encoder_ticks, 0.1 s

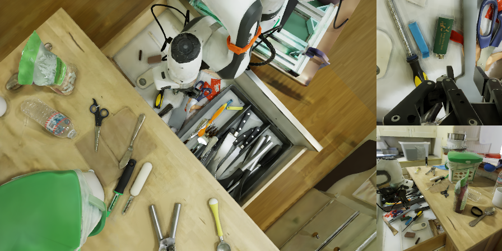R joints -26 11 11 -163 -5 181 -12, 377 -81 -107, 13 1 -99, -1 100 1, 34. Camera 495 23 771, -3 -2 -100, -53 85 0
1752,2172,2168,198,1991,4103,1913,34

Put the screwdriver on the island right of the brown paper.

1695,2243,2154,232,1936,4172,1831,34
